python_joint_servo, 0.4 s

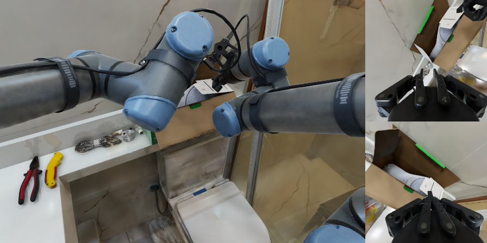R joints -62 -89 -129 -4 82 -31, 576 -186 267, 72 23 -66, 62 -64 46, 0. L joints -125 -84 -114 -43 124 15, 436 20 338, 64 22 -73, -44 -68 -59, 30. Camera -123 -1 708, 74 -7 -67, -10 -100 0
right.servo_j([-1.077, -1.546, -2.253, -0.069, 1.428, -0.534])
right.gripper.move(0.000)
left.servo_j([-2.181, -1.459, -1.988, -0.757, 2.159, 0.253])
left.gripper.move(0.030)

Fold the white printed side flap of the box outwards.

right.servo_j([-1.023, -1.730, -2.335, 0.296, 1.428, -0.776])
